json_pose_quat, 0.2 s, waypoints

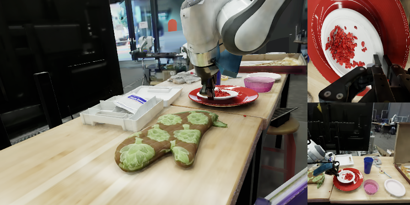R 397 76 46, 24 -43 -87, -39 78 -49, 11. Camera -78 585 270, 82 -47 -32, -52 -85 -9
{"arm": {"position": [0.397, 0.076, 0.046], "rotation": [0.068, -0.225, 0.941, -0.244], "gripper": 0.011}}

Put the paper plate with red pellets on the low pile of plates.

{"arm": {"position": [0.371, 0.108, 0.064], "rotation": [0.058, -0.220, 0.941, -0.251], "gripper": 0.000}}
